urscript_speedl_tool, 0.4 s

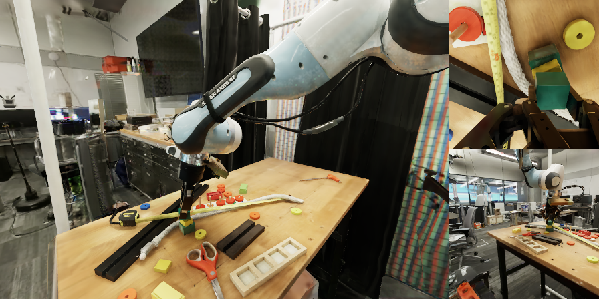R -139 328 514, -23 97 -6, 24 0 -97, 32. Camera 395, -1 24 97, 100 3 0

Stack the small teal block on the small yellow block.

speedl(in_tool([-0.001, 0.001, -0.001, 0.00, 0.00, 0.00]), a=5)
rq_move(255)
